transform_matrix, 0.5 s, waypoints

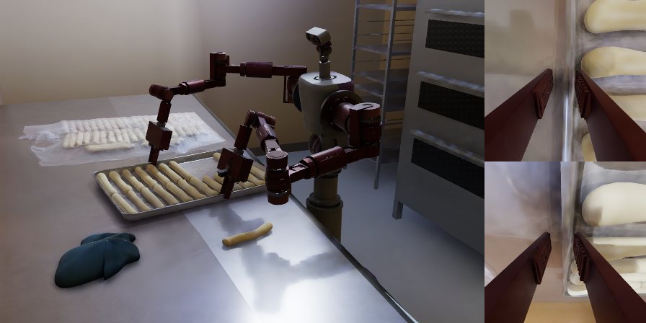R 718 -218 37, 28 9 -96, -32 95 0, 25. L 472 192 33, 34 15 -93, 29 -96 -5, 24. Base. Camera 766 1852 777, -20 -92 -34, -98 21 0
right matrix: -0.906 -0.318 0.281 0.718 -0.304 0.948 0.091 -0.218 -0.296 -0.003 -0.955 0.037; gripper: 0.025
left matrix: 0.895 0.286 0.344 0.472 0.247 -0.957 0.154 0.192 0.373 -0.053 -0.926 0.033; gripper: 0.024
base: 0.000 0.000 0.000

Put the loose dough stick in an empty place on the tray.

right matrix: -0.905 -0.315 0.286 0.720 -0.302 0.949 0.088 -0.219 -0.299 -0.007 -0.954 0.077; gripper: 0.024
left matrix: 0.890 0.294 0.349 0.474 0.255 -0.955 0.154 0.191 0.379 -0.048 -0.924 0.077; gripper: 0.036
